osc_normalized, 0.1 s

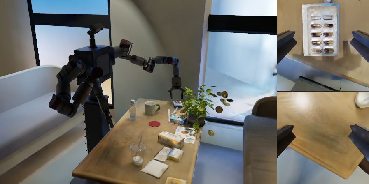R 317 -470 164, 31 0 -95, 60 -77 20, 82. L 565 370 59, 14 -32 -93, -94 -35 -2, 82. Camera 936 -1680 880, -32 88 -34, 94 34 0

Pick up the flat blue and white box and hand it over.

[0.000, 0.000, 0.000, 0.000, 0.000, 0.000, -1.00, -0.007, -0.015, -0.013, -0.078, -0.019, -0.022, -0.99]
